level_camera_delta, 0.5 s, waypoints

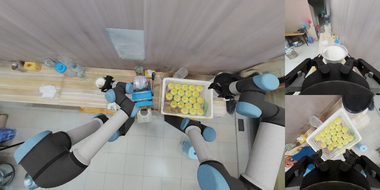R 535 662 118, 0 100 3, 74 2 -67, 85. L -345 718 206, -88 41 26, 28 0 96, 75. Camera 1280, -1 99 15, 100 1 0

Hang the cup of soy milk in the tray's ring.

R500500500 L509495497500497500499
